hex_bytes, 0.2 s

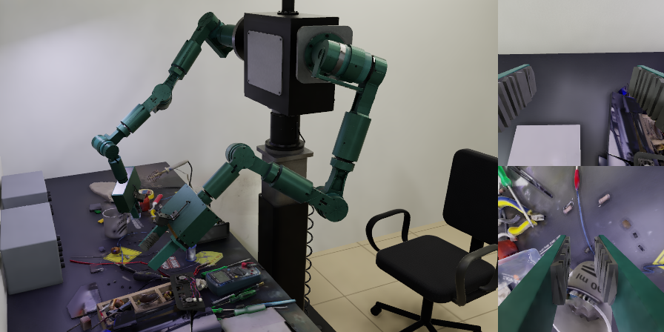R -419 799 1682, 14 93 35, -9 36 -93, 21. L -218 559 968, -69 65 -31, -40 1 92, 80. Base. Camera 900, 0 34 94, 100 0 0

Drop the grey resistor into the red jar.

7AE8378207B07B681BC2E8398097FF7F5828807000800800800
